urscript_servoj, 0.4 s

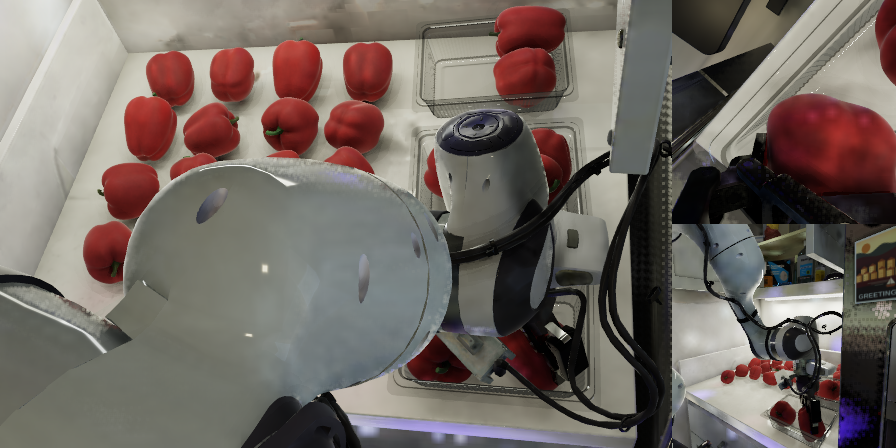R joints -4 -5 -30 -151 -21 144 38, 331 -250 44, -11 -12 -99, 82 55 -16, 85. Camera -34 -200 848, 57 18 -80, 1 -98 -21
servoj([-0.0781, -0.0835, -0.5243, -2.6367, -0.3647, 2.5119, 0.6577])
rq_move(8)

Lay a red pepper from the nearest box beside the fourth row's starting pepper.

servoj([-0.0766, -0.0490, -0.5324, -2.6194, -0.3273, 2.5258, 0.6231])
rq_move(157)
